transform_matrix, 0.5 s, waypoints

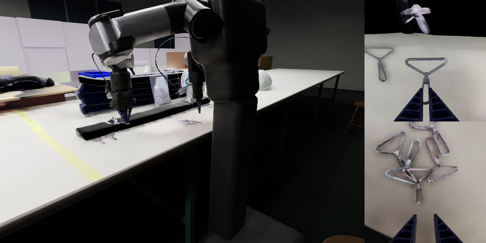R 190 -76 68, 0 0 -100, 61 -79 0, 22. L 335 297 69, 4 -2 -100, 3 -100 2, 9. Camera -503 790 372, 65 -69 -31, -73 -69 -1
right matrix: 0.791 0.612 -0.002 0.190 0.612 -0.791 -0.004 -0.076 -0.004 0.002 -1.000 0.068; gripper: 0.022
left matrix: 0.999 0.030 0.038 0.335 0.031 -0.999 -0.022 0.297 0.038 0.023 -0.999 0.069; gripper: 0.009

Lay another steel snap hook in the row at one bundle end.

right matrix: 0.790 0.612 -0.002 0.187 0.612 -0.790 -0.002 -0.065 -0.002 0.000 -1.000 0.025
left matrix: 0.999 0.035 0.024 0.336 0.036 -0.999 -0.008 0.314 0.024 0.009 -1.000 0.029; gripper: 0.000
